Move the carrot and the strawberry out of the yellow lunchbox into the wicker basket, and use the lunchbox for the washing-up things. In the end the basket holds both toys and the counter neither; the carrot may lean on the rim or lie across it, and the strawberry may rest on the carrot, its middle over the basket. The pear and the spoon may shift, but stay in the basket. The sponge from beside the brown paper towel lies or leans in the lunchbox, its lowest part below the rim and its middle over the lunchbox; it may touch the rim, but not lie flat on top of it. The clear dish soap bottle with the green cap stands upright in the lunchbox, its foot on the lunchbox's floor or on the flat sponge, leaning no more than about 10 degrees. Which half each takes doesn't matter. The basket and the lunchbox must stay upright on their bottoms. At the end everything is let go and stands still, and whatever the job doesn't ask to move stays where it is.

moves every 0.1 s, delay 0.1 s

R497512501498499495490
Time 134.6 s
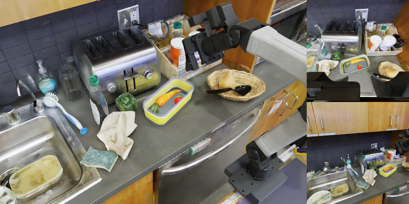C545 R535636431459567562583498556075

R494524502496498489490
R489547505492496479500
R486568507488495470500
R488579507486494464500
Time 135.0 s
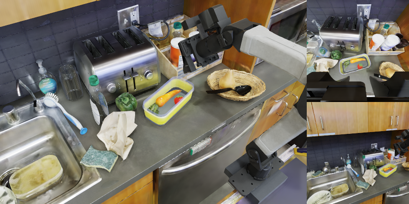C545 R532642432463572559581493559065

R494580505486495462500
R501562503489496467500
R505547501491497473500
R510527498494498481500
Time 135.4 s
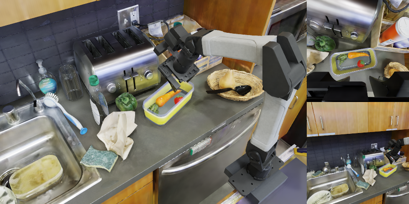C545 R524664435484587547573478565064

R511515497496498487500
R511510494497498490500
R510510493496498491500
R510510493496498492500
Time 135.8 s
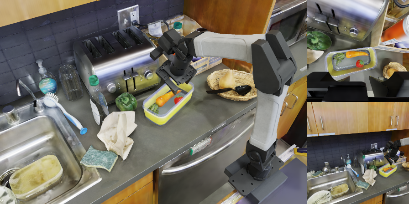C545 R525667436490588546571474565064

R509511493496498492500
R508510494496499493500
R505509495497499495500
R503505497498500497500
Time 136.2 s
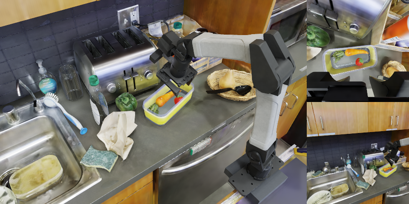C545 R526668435494589544569472567064

hold
hold
hold
hold
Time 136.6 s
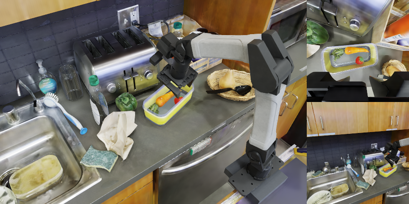C545 R527669434496590543568471568064

hold
R499506506497499500500
R499512511494498499500
R500521516492497499500
R501526517489497499500
R502529514491497500500
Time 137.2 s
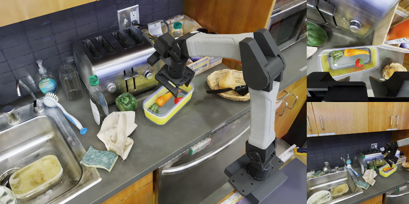C545 R526673438498592539566472570064

R499529511494498502500
R496528508497498503500
R493530510499498504500
R494530511500499504500
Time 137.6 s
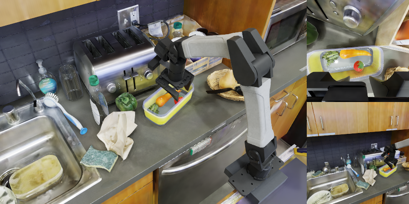C545 R527681442501594533564474572064

R496530510500499504500
R498527509500500504500
R497523508500500504500
R497522507500500504500
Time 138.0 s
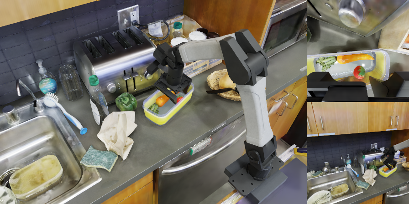C545 R526688444500594533564474572064

R497522506500500504500
R498518504499500504500
R500514503499500504500
R500511501499500503500
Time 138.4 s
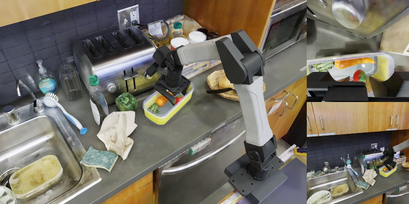C545 R525691446500594533564475572064

R500509501499500503500
R500509500499500503500
R500509500499500503500
R501508500
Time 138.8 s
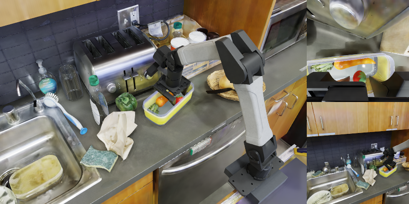C545 R525692446499594533564475572064

R500506500
R499503500
hold
hold
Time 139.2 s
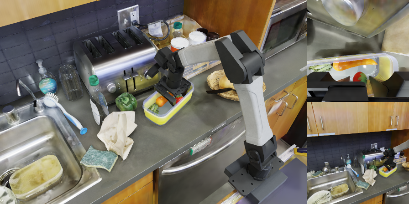C545 R525694446497595533565477572064

hold
hold
hold
R501499500500500500460
R501499500500500500460
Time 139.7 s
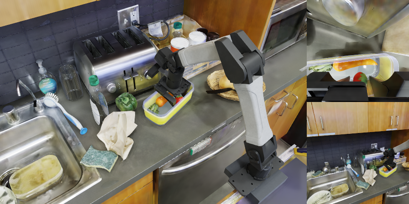C545 R525694446497595533565477572057

R501499500500500500460
R501499500500500500462
R500498500500500500463
R500498500500500500463
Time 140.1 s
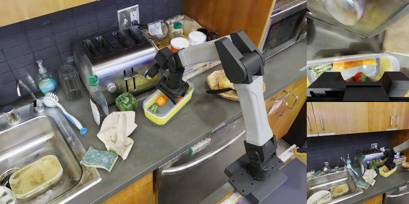C545 R525694446497595532565477573038

hold
R499488500
R498477499
R497460497
R496445495
R499429493
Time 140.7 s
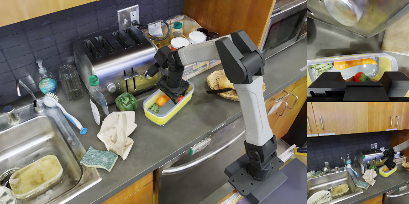C545 R525691446498595531565478573038

R504418491502501502490
R524422493502501505490
R542432495502502506490
R564455501501502507490
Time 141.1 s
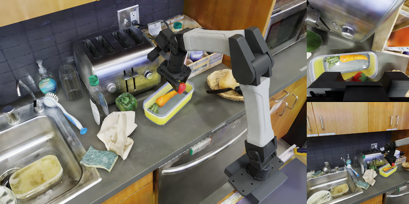C545 R526672446494594534566478572038

R579477507500502508490
R582493507498500508490
R574497513501497510490
R564492519505495513490
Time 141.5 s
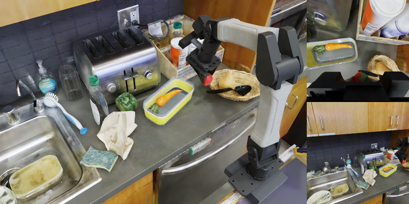C545 R554666449491594533573484566038

R560488523508494514490
R561485525510494514490
R562485525510494514490
R557486525509494513490
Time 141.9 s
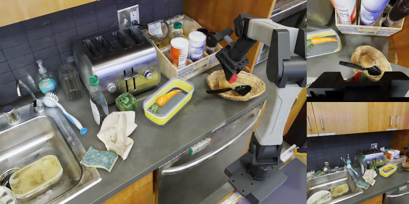C545 R579667454480592534577493563038

R552487527509494512490
R537491520506493509490
R524494511502493508490
R507494503500494506490
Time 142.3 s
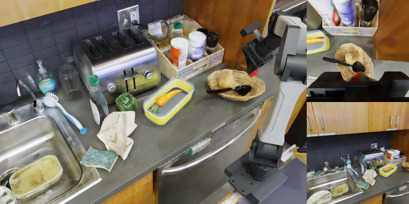C545 R600665461472586543578495562038

R497494500499495504490
R493494497499496503490
R494494498499497502490
R495494499
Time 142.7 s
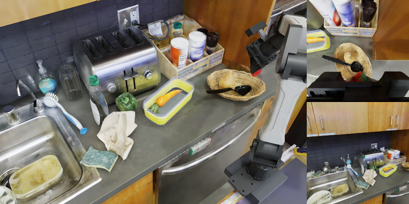C545 R602665462468585542576497565038

R496494499
R497495499
R497498500
R498500499
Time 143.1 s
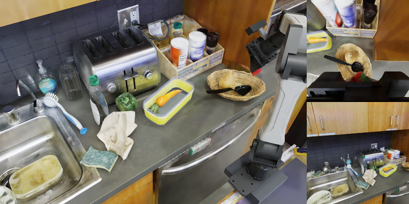C545 R602664462466584542576498565038

R498501499
hold
hold
hold
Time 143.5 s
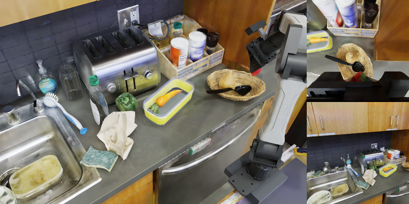C545 R601664461466585541575499566038

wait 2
R499507502498504498490
R496514503496508497490
R494525504492513494490
R494534506490518492490
R497541506491519491490
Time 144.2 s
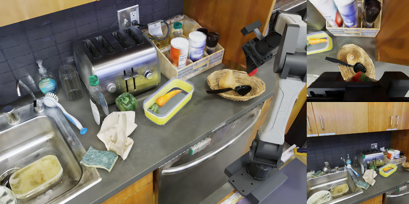C545 R597666462469587538577500563038

R501542505492518492490
R505539506496515493490
R507535509499512494490
R507530509501509495490
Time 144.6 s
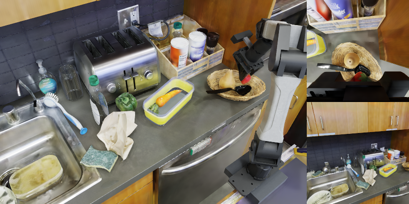C545 R594676463476592532583502555038

R506526508502506496490
R506523507503505497490
R506522505502504497490
R506517504502504498490
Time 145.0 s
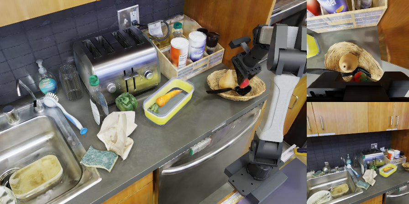C545 R594684464480592533586501551038

R505513503502504498490
R505509502502503498490
R505508501501503498490
R505507501501503498490
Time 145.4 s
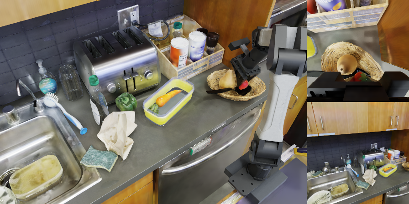C545 R595686465480592534586500551038

R505507500501503498490
R505506500500503498490
R504504499500503498490
R503501501
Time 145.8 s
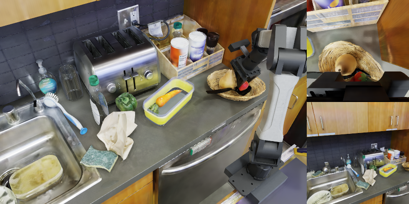C545 R595687465481592534587499550038

hold
hold
hold
hold
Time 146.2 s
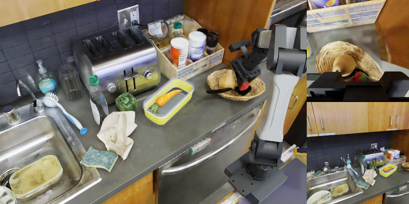C545 R596688465483592535588498548038

hold
R500499499500499500517
R500499499500499500517
R500499499500499500516
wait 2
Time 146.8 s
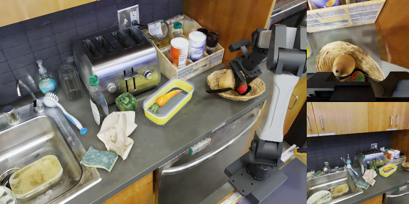C545 R596688465483592535588498548053

hold
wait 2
R501489498
R502478496
R503465493
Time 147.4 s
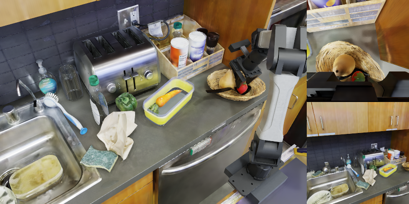C545 R596688465483592535587498549052

R503451492
R495434491504493499500
R488423488507486497500
R462438484509470494500
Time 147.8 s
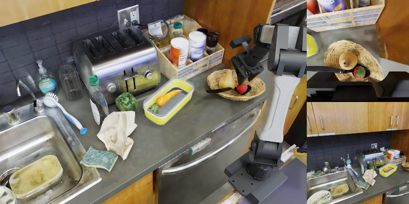C545 R596679463483593533586498551052

R439458482510456492500
R419480482510445490500
R416497479508442488500
R422503483509442487500
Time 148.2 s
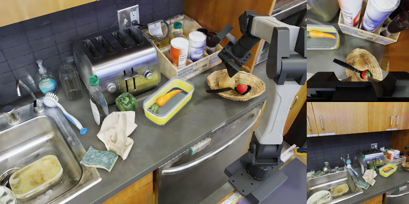C545 R577667458476591535556484581052

R426499490513443488500
R427494495516443489500
R426491499518442489500
R431491501518446490500
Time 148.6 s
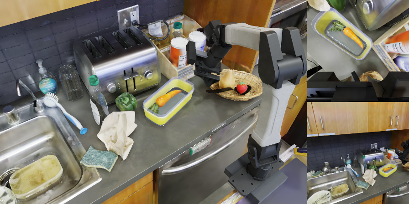C545 R551671451468592521497476597052

R435493503517449491500
R449495508514460493500
R459495512512468494500
R476494513510481497500
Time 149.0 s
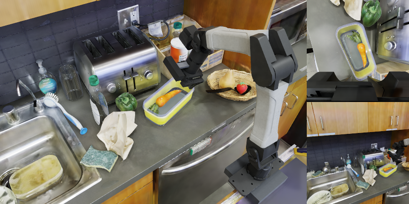C545 R532671448465593515449468580052

R487492512508489498500
R493492511506495500500
R494492510504497500500
R493492509504498501500
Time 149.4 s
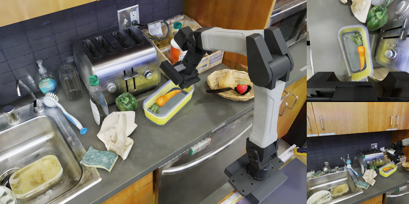C545 R530671448466593514439467572052

R493492509504499501500
R494494508503499501500
R495497506
R497499503
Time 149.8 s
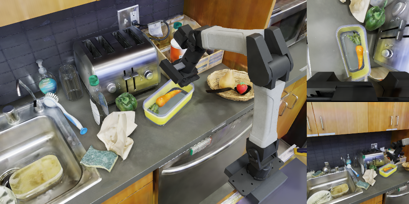C545 R529670450465592517438464570052

hold
hold
hold
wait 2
R497508501500500500484
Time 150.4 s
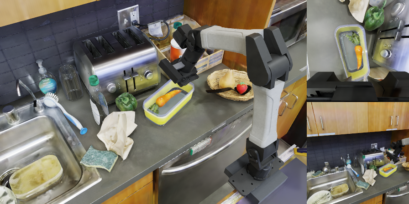C545 R528670451465592517438464570053

R494515503500500500484
R491524504499500500493
R491530503499500500508
R493531502
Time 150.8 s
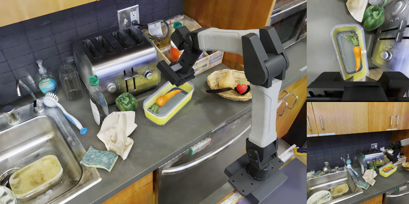C545 R525673452464592517438463569038

R494531501
R495532500
R495532499
R497531498498502499500
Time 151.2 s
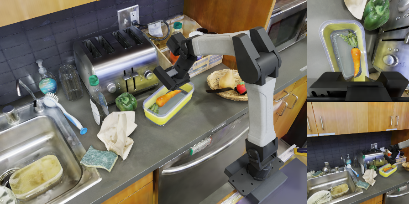C545 R522680455464591518437462567035

R498529497498503499500
R499526497498503499500
R500524497497503499500
R500523496497503499500
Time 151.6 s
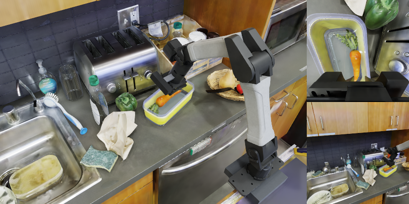C545 R520687456464591518437462567035

R501523496497503499500
R501522496497503499500
R500522495497502499500
R502518494497502499500
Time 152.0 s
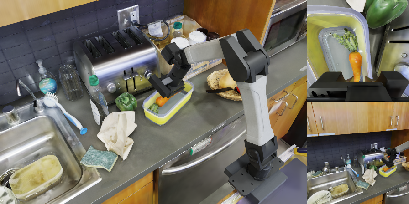C545 R518691457464592518437462567035

R503514494497502499500
R504509493498503499500
R505509493498503499500
R505509493497502499500
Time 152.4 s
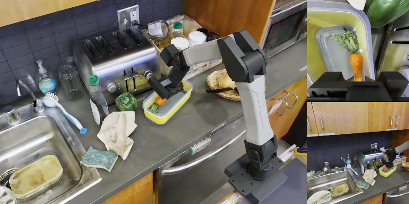C545 R517693457464592518437462567035

R506509493497502499500
R506508493497502499500
R505507494497502499500
R503503497
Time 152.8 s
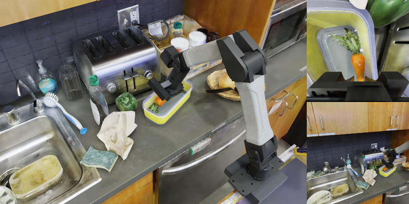C545 R518694456465592517437463569035

hold
hold
hold
R501500500500500500464
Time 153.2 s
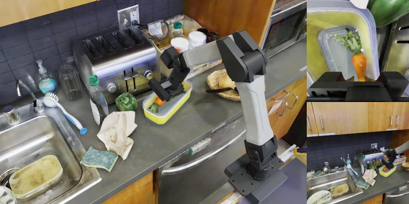C545 R518695455465592517438464570035

R501500500500500500464
R501500500500500500478
R501500500500500500481
R501500500500500500481
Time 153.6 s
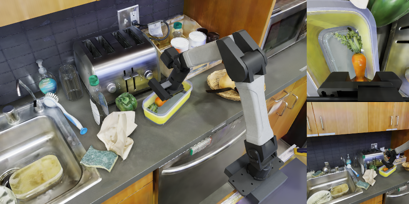C545 R518695455465592517438464570020

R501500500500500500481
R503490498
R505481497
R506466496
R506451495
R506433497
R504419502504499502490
